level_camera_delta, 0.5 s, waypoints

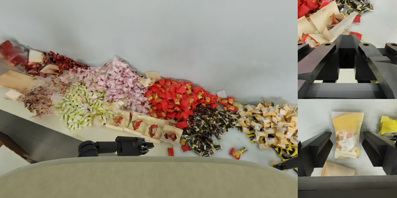R 773 854 169, 0 100 -1, 98 0 19, 46. L 14 712 253, 72 64 25, 33 0 -94, 0. Base. Camera 865, 1 77 64, 100 -1 0

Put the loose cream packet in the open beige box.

R502497499500501500477 L500500500500500500500 B500500500
